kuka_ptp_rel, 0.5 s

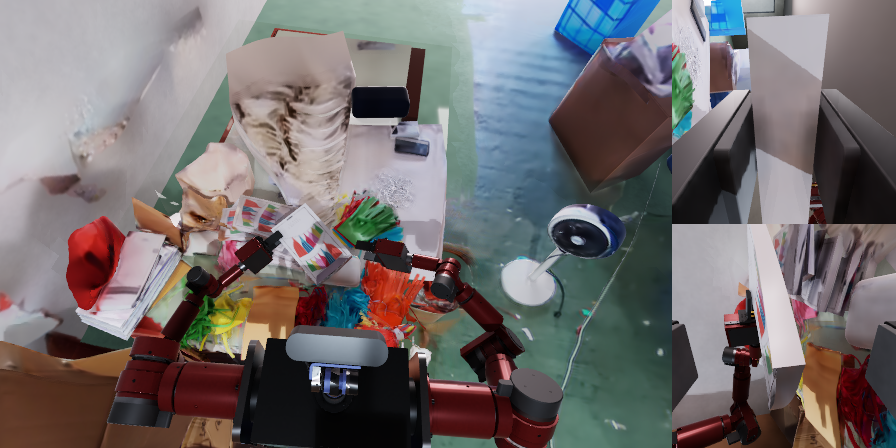R joints 142 -80 39 88 69 -45 -122, 468 -68 277, 31 89 -33, 7 -37 -93, 78. L joints -91 -76 110 -95 -124 27 20, 524 224 226, 68 -71 19, -16 11 98, 21. Camera -103 3 1354, 53 2 -85, 7 -100 2

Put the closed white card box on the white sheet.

R: PTP_REL {A1 1.34, A2 -2.93, A3 0.12, A4 -4.94, A5 7.68, A6 0.48, A7 -9.06}
R: GRIP(77.6)
L: PTP_REL {A1 -2.52, A2 0.88, A3 -0.90, A4 3.33, A5 -1.35, A6 5.59, A7 -1.25}
L: GRIP(17.0)
